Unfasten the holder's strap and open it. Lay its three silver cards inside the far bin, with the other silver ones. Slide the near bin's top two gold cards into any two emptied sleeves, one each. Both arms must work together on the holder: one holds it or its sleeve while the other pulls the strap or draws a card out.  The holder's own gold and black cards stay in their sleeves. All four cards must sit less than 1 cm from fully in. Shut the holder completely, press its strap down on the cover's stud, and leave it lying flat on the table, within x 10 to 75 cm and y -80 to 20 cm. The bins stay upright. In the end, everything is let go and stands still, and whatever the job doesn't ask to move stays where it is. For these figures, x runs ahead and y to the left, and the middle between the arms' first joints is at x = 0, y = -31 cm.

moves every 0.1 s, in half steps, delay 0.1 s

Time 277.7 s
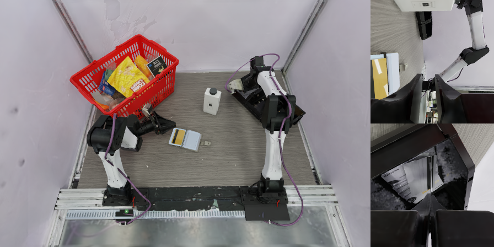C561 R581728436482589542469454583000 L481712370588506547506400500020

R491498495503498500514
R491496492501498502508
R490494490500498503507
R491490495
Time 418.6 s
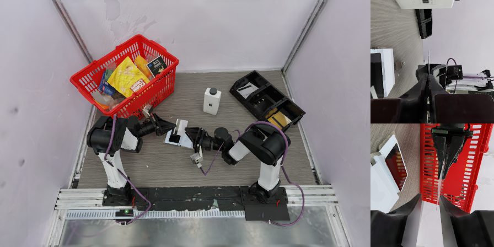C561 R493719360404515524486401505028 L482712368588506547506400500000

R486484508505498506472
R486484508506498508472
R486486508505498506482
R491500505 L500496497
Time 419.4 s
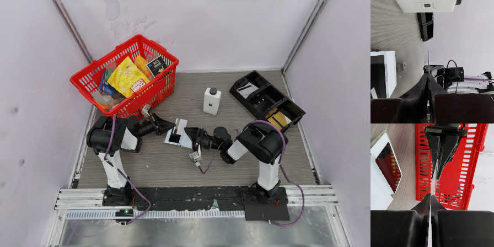C561 R492717361404512525489401503001 L481712369587507549507400500000

R496500498 L505496494
R496500498 L505496494
R496500498 L507496492
R496500498 L507496492
R496500498 L507496492
R496500498 L507496492
R496500498 L507496492499506498514
R496500498 L507496492499506498510
R498500497 L507496492499506498509
R501502494
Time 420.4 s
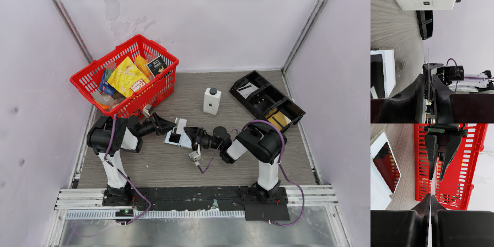C561 R491717362404511525489401503001 L482712368588506547507400501011

R502502493 L497498502
R502502493 L495498504
R502502496 L495500504
R502502496 L497500502501498502509
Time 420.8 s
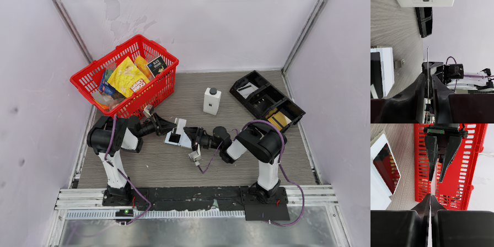C561 R491717362404511524489401503001 L483712367589506546506400501011

R502502496 L498500501503498500509
R503502498 L498500501500498500507
R503502498
R503502498
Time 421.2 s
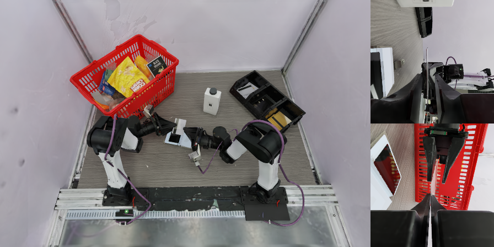C561 R491717361403511524489401503001 L483712367589506546506400501019

hold
R524480494494510492499
R545458490488520484499
R553446490487524483499
R564444498484528479499
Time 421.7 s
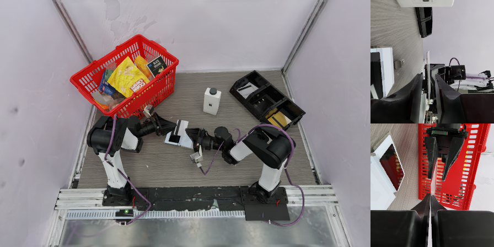C561 R494713359404515526486401505001 L483712367589506546506400501019

R575478505474532472500
R575518508466532466500
R582522518466530469500
R590518534468530472500
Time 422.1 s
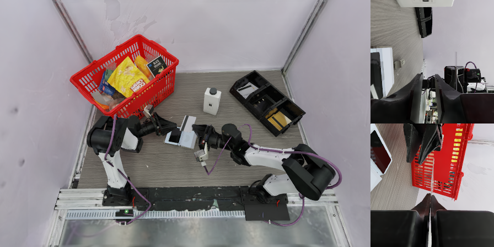C561 R504702356409524534479403512001 L483712367589506546506400501019

R598508545472530474500
R600494544476528478500 L493502498505498509500
R595490538478524479500 L488504497507496519500
R591492536480520480500 L482508493509496528500
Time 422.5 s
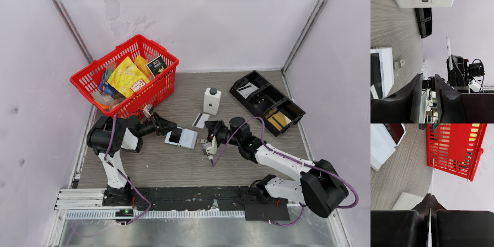C561 R518701362418536544473407525000 L483711368588506546507400499019

R568496526483512485500 L482520493505496526500
R567494524483510485500 L478538492499496528500
R568490523485508487500 L477552490494494532500
R579478530486510485500 L474552490497494535500
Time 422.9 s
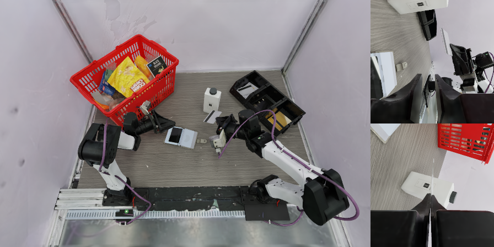C561 R531701367427548548468413537000 L481708367586512549519402491019

R564478524490508490500 L479540489498496530500
R563482522489508489500 L477540487499496531495
R566488523486508488500 L476546488497496532495
R578484533483510485500 L473544488500494536500
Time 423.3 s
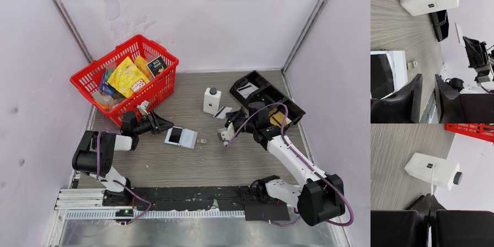C561 R541698371432553551466416543000 L479709367583519552530406487017

R562486528487508490500 L477536490500496530500
R559494530486508488500 L477536493502496532500
R557500534483508488500 L475538491501496534500
R568496549482512486500 L474536492501496537500
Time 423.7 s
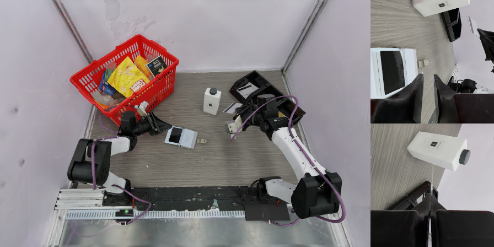C561 R552696375440560552465421550000 L476711366579528555543411485015

R569494563483514485500 L474532492505496539500
R564500567483514485500 L476530496506496541500
R561504569485514484500 L479530496506496541500
R557510577485516484500 L480528497508498539495
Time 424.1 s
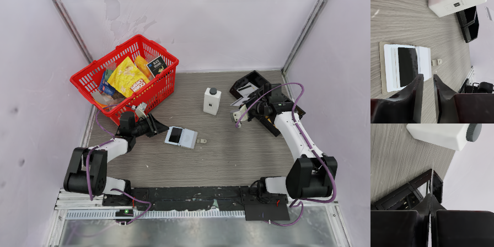C561 R562695386447568551464428559000 L471714365569539560559421483015

R554512582485518484500 L483528498508498539495
R550512588487518483500 L483526501508498539500
R543510565489514486500 L486522501504498532500
R543512565489516486500 L487522503506498531500
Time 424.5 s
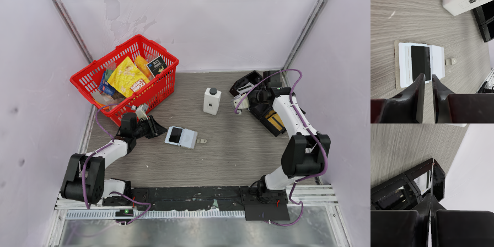C561 R566697398454573550463433564000 L470717364562546563570431481010

R544512567487518487500 L485520504506498531500
R546512586486520485500 L487522503508498534500
R541516569487518487500 L488518501505500529500
R543522565486520488500 L488520501506498531500
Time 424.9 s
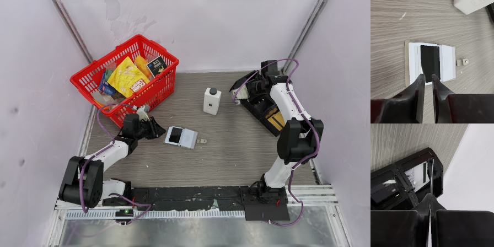C561 R570698411462578550462438569000 L468719364554551567579443479010

R545520564485520487500 L487524503506498534500
R545514581485522487500 L487526503507498535500
R540518565486520488500 L488524501506498531500
R540526555483520488500 L486524501506498531500
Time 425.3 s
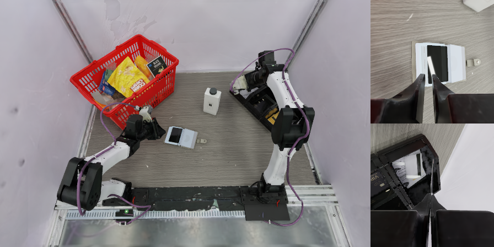C561 R573699424469581549464442573000 L467721365547554570586454478010

R540526545481520489500 L486526501505498529500
R538518552484518489500 L487528500505498529500
R536522543484518489500 L486528498502498526500
R532526526483516491500 L488528497501498524500
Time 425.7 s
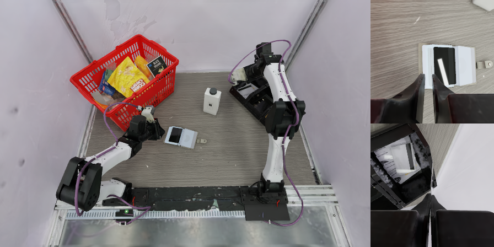C561 R576700434475584548465446577000 L466722365540555573591465477010

R529524511484514492500 L488528494500498520500
R523520497486510495500 L488534494501498527500
R519518488488508497500 L485540494503498533500
R516514488490508497500 L484542495505496536500
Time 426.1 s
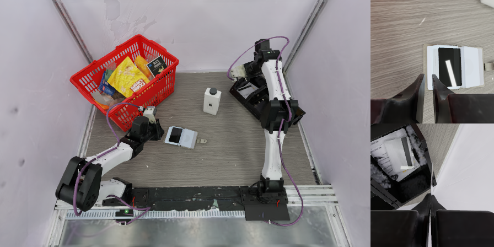C561 R578702436479586546466450580000 L465723366535556575593472478010

R516510495493508498500 L482546496505496539490
R516510498496506498500 L479546499505494539490
R514510499496506498500 L477542500508494539495
R513510497496506498500 L478538502506494534500
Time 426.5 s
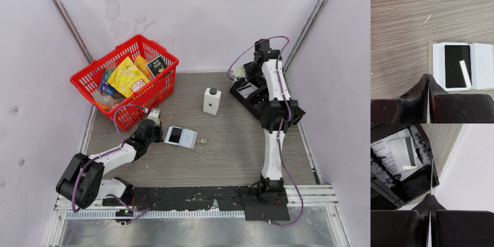C561 R579702435479587544467451581000 L465726365525557579597489478000

R512510499496504498500 L480530500504496525500
R510506500 L483524501501496517500
R507500499 L486520498500498513500
R504496499 L491522495497500510500
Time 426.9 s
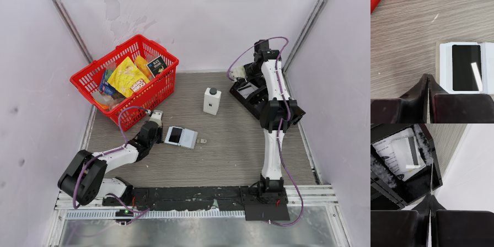C561 R580704435481588543468453582000 L463727366519556581598496480000

R503494500 L492524493495500509500
R500494500 L494524492495502509500
R498494501 L495522494496502508500
R498494501 L498516494496502505500
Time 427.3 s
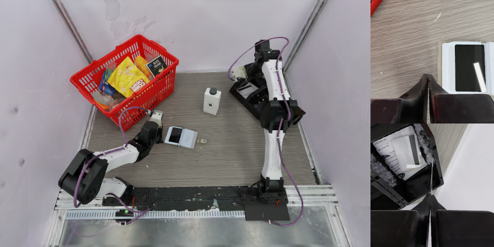C561 R580704435481588543468453583000 L462729366517557580598499480000

R498494501 L499508498
hold
hold
hold
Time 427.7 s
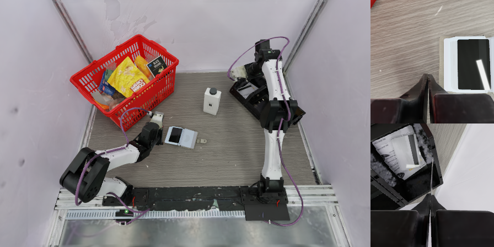C561 R580703435481588543468453582000 L462731365517558580598500479000

hold
hold
hold
hold
hold
hold
L503496500
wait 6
R499532498
R497562500
R497562500
R499542511508500501500
R498510524520500503500
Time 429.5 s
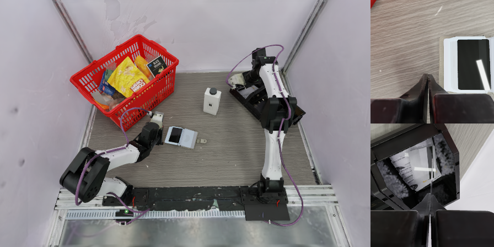C561 R580717432481592535468461586000 L462731365517558580598500479000

R499510521520500503500
R498508517517500502500
R498498517518500501500
R499488518518500501500
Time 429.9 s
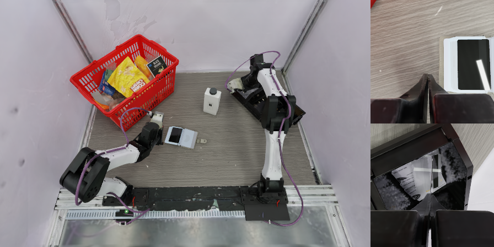C561 R580725432481591536468459586000 L462731365517558580598500479000

R498480514516500501500
R499482511513500500500
R498488507511500501500
R498494504508500501500
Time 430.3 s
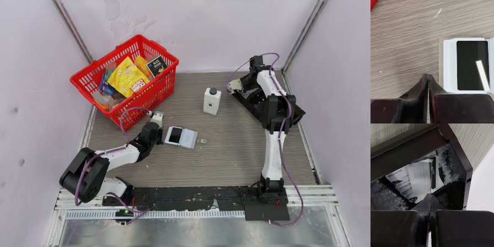C561 R580727434481590540468456584000 L462730366517557580598500479000

R498498501507500502500
R499502498
R498504497
R499504493501500502514
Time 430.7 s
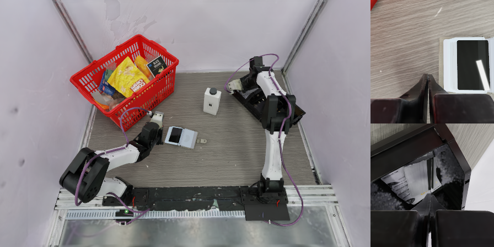C561 R580727436481588543468453582000 L462730365517558580598500479000

R500502490501500502508
R499502488498500501507
R499496493
R498490497
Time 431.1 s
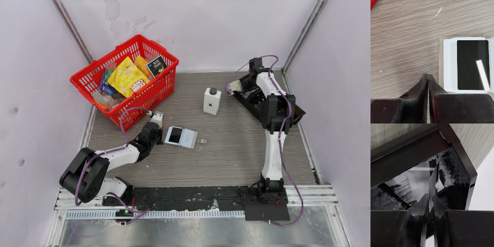C561 R580729435481589542468454583007 L462730365517558580598500479000

R498490497
R499488498
R498484501506500501507
R498480504506500501507
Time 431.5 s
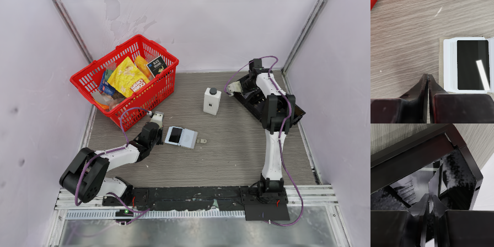C561 R580730434481589541468455583009 L462730365517558580598500479000

R499484506506500501505
R499490506
R500500503
R500504503
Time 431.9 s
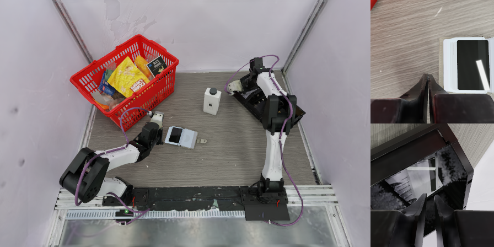C561 R580727434481588543468453582013 L462730365517558580598500479000

R500504500
R500504500
R500504500
R500504500
R500504500
R500504500
hold
R500504500
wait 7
R498476501
R498450501
R498418501
R499404496
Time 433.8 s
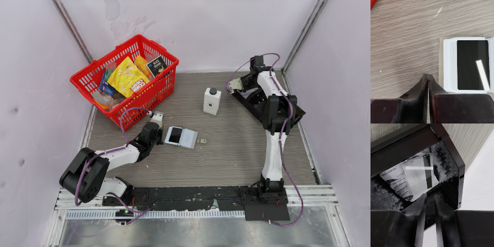C561 R580720437481587546468450580013 L462730365517558580598500479000

R498402474491502502500
R496406452486502501500
R489448420476502508500
R480478396469504516500
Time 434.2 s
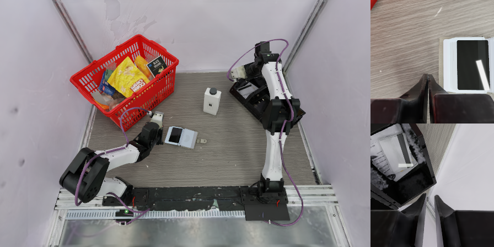C561 R580702437481584550469446578013 L462730365517558580598500479000

R475498393470504520500
R472490388476506521500
R471478394483506523500
R467478392486508524500
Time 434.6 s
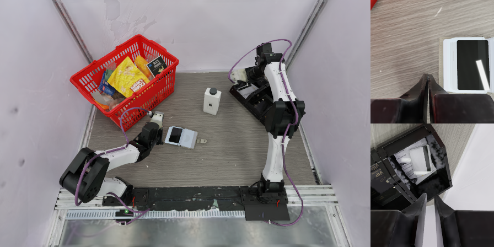C561 R577702423475588539474455585013 L462730365517558580598500479000

R473482422490506520500
R473486425490506520500
R470490425492506522500
R466498407486506524500
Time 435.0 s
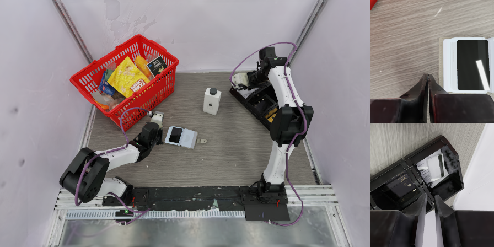C561 R573700409467588535482458589013 L462730365517558580598500479000

R471490426490504520500
R469482430493504521505
R466490423490504523505
R461500404484506525500
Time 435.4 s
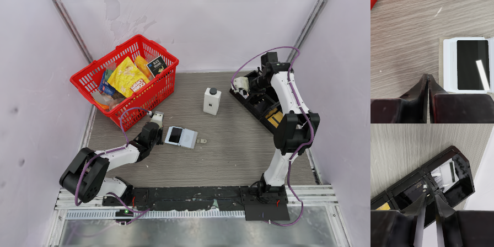C561 R570698400462586533488460591016 L462730365517558580598500479000

R467496427489504521500
R459496431489504521500
R451504430487504523500
R445514419484506525500
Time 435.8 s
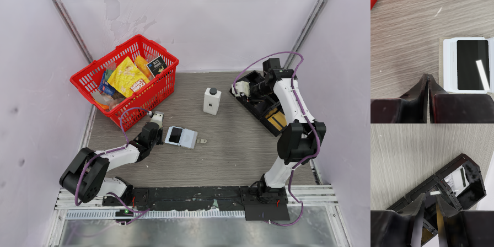C561 R567696389455584531495463593018 L462730365517558580598500479000

R430514420484506528500
R421512427485506529500
R420512436485506529500
R413522443485506529505
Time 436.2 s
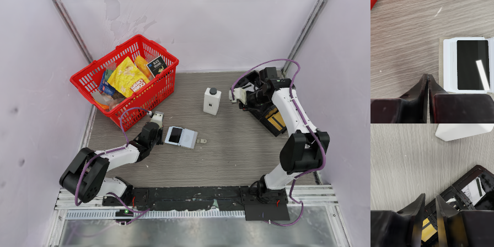C561 R557699377446580526502471596018 L462730365517558580598500479000

R411526450483508531505
R406528454483508531500
R430516471488506524500
R429516474490506523500
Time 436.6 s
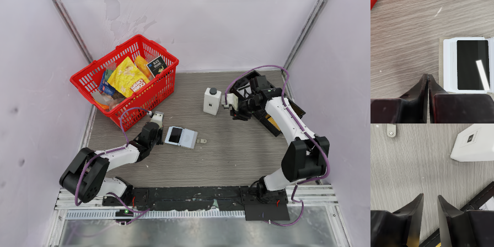C561 R545703369438575521508479597022 L462730365517558580598500479000

R425518475491508525500
R412526464488508527500
R424518470490504523500
R423514476491506525500
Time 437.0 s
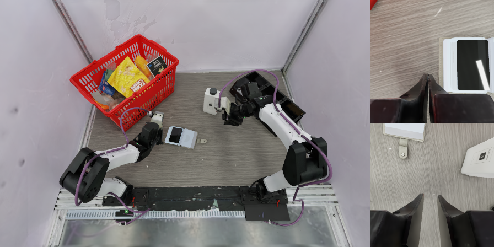C561 R537706365433571520512484598022 L462730365517558580598500479000

R423516479491508525500
R412524467488508527500
R425518472490504523500
R427518478491506525505
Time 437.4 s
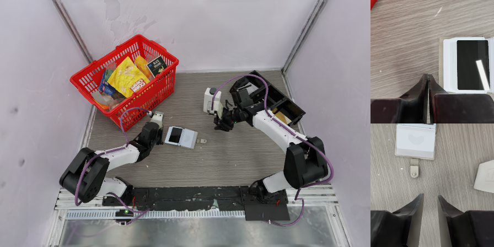C561 R526710361427566518517491598022 L462730365517558580598500479000

R427520483492508526505
R424530480492508526500
R429540484493504521500
R444542496498502514500
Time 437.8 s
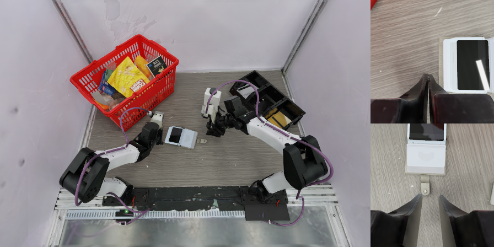C561 R517714357422560518520497598027 L462730365517558580598500479000

R458544505499502508500
R470544503
R478540504
R484536505
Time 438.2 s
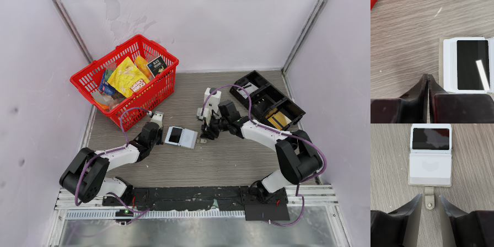C561 R511719357419556517521500598027 L462730365517558580598500479000

R487536503
R490536500
R490536500
R492536499
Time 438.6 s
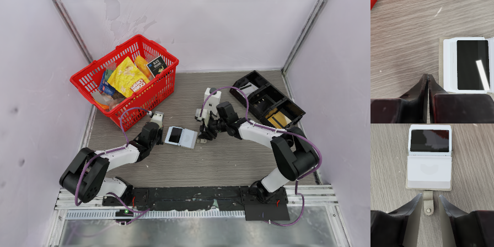C561 R509721358418555518521500598027 L462730365517558580598500479000

R493534498
R495528496
R498524497
R499522498
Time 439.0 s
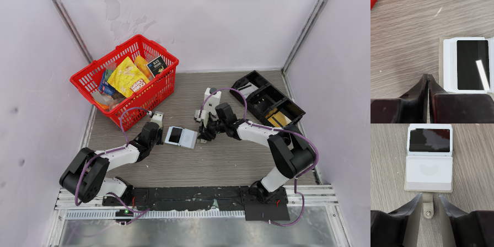C561 R508723358418555518521500598027 L462730365517558580598500479000

R500522497
R501522494
R501522494
R501520494
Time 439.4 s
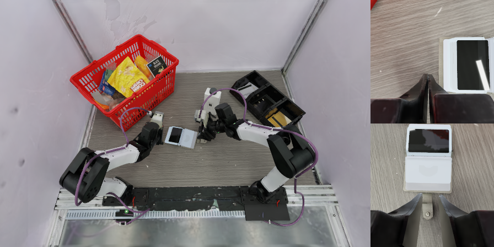C561 R508724359418555518521499598027 L462730365517558580598500479000

R500514497
R501504502
hold
hold
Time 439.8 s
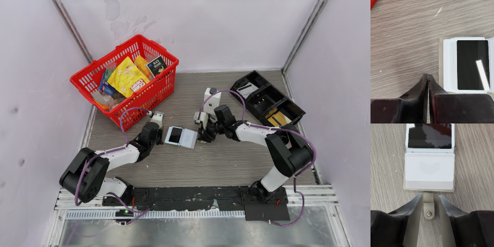C561 R508726358419556518522499598027 L462730365517558580598500479000

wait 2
R496512498 L506510501503506510500
R495526496 L512518499505514519500
R495528496 L510518500505514519500
R495532496 L504520502506512521500
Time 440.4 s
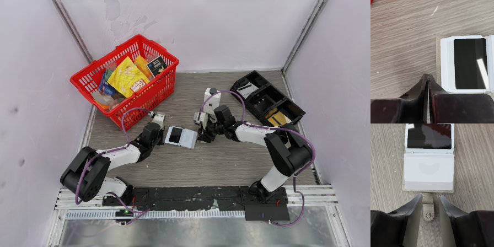C561 R508729358419556518521499598027 L464732365519559579596503474000

R492526499501502502500 L499516506507510519500
R491522502 L499516506507508519500
R493518501 L497516502505506516500
R494514502 L494516502504504512500
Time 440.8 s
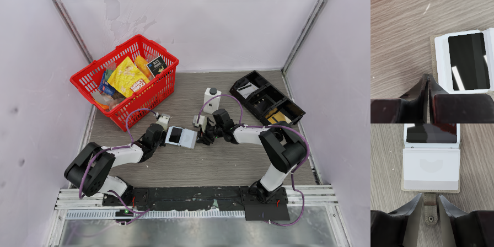C561 R507733357420557518522500598027 L466734365520558579595510469000

R497512502 L491516502505500509500
R498512501 L493516501503500508500
R500516500 L490516497502500509500
R500518500 L489514496502500509500
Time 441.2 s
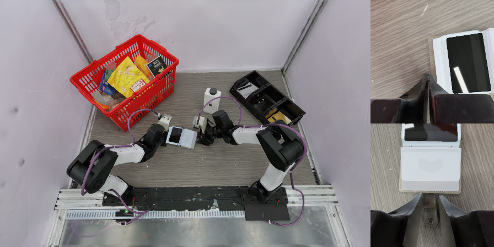C561 R507735357419556519522499597027 L466734366520557579594511468000

R500514500 L486514495501498507500
R500510500 L486514495501498507500
L487516493499498508500
L487516493499498508500
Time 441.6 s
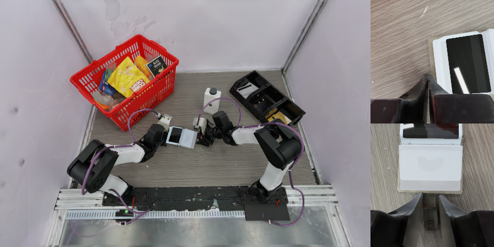C561 R507736357419556519522499597027 L466734366520557580594511469000

R502504499 L489512493
R502504499 L495506496
R500504497
hold
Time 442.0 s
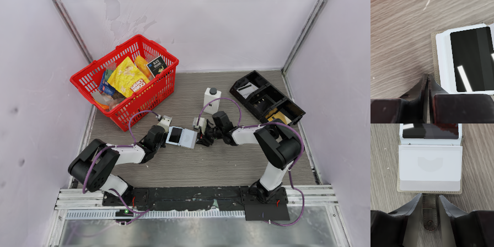C561 R507736357419556519522499597027 L465736365517558580594515469000

hold
hold
R502504499 L506500498
R502506499 L513502497
R502508499 L518502497
